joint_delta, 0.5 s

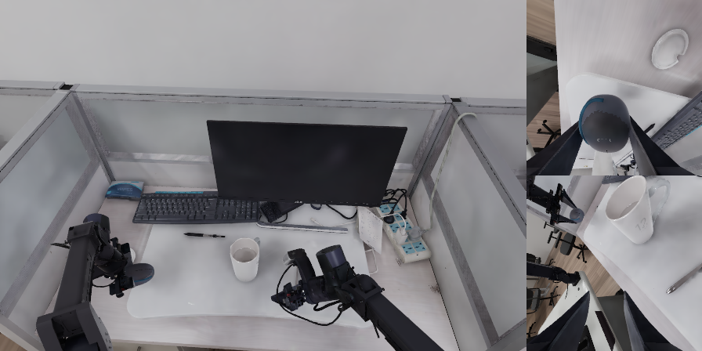R joints 34 85 68 -33 -36 11, 269 -5 198, 9 77 -63, 60 -55 -58, 48. L joints 27 96 84 -72 10 -89, 308 422 143, 15 -12 -98, 90 42 9, 60. Camera -114 0 1009, 70 7 -71, 11 -99 0

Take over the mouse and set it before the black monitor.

R662519473659739460528 L371426412535512591458
